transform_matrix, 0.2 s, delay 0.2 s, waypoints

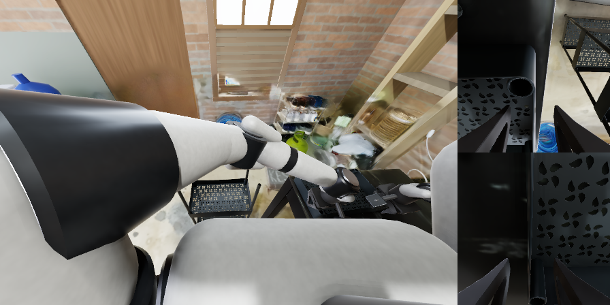R 287 -555 782, 2 -9 -100, 99 14 1, 40. L 296 -287 793, 15 5 -99, -12 99 3, 40. Base. Camera 64 61 1326, 69 -1 -73, 0 -100 2
right matrix: -0.141 0.990 0.023 0.287 0.985 0.143 -0.093 -0.555 -0.095 0.009 -0.995 0.782; gripper: 0.040
left matrix: -0.981 -0.119 0.152 0.296 -0.113 0.992 0.048 -0.287 -0.157 0.030 -0.987 0.793; gripper: 0.040
base: 0.000 0.000 0.000

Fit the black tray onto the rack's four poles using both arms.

right matrix: -0.140 0.990 0.023 0.287 0.986 0.141 -0.087 -0.555 -0.089 0.010 -0.996 0.774; gripper: 0.041
left matrix: -0.981 -0.120 0.150 0.298 -0.114 0.992 0.051 -0.283 -0.155 0.033 -0.987 0.785
